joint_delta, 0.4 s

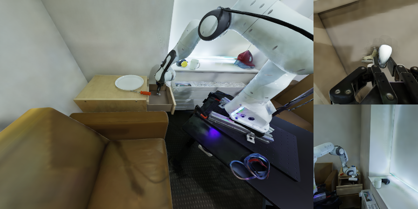R joints 5 68 0 -92 17 166 -48, 639 63 58, 9 9 -99, -58 82 2, 21. Camera 105 628 682, 48 -50 -72, -69 -73 5

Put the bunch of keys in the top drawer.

R502507497499495520493479
